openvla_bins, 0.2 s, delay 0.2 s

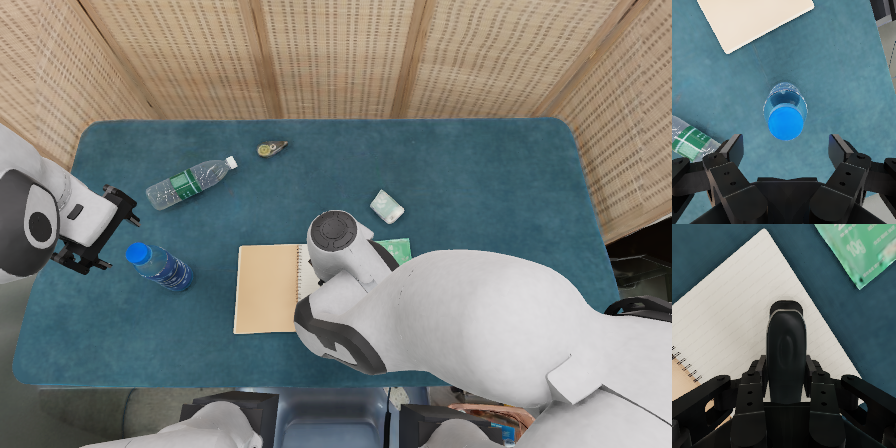R 3 133 829, 2 38 92, 83 51 -23, 29. L -383 33 640, 0 37 93, -40 85 -34, 76. Camera 867, 0 -37 -93

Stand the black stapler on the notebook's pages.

128 129 130 128 128 128 0 128 128 128 128 128 128 227
